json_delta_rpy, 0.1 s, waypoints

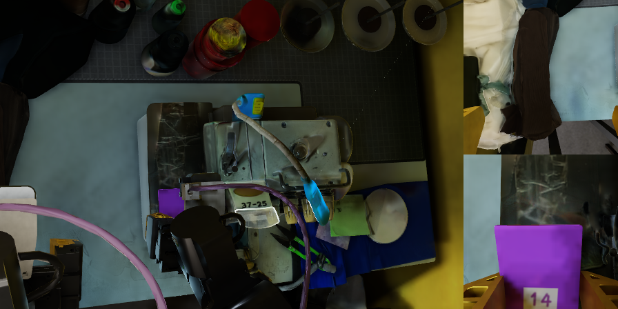R 306 -33 114, 49 2 -87, 5 -100 0, 47. L 278 205 301, 46 0 -89, 2 -100 1, 93. Camera 306 215 951, 10 -36 -93, -2 -93 36

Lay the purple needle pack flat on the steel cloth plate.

{"right": {"position": {"x": -0.6, "y": -0.8, "z": -0.8}, "rotation": {"roll": 0.1, "pitch": -0.2, "yaw": -0.6}, "grip": 0.66}, "left": {"position": {"x": -0.1, "y": 0.0, "z": 0.1}}}
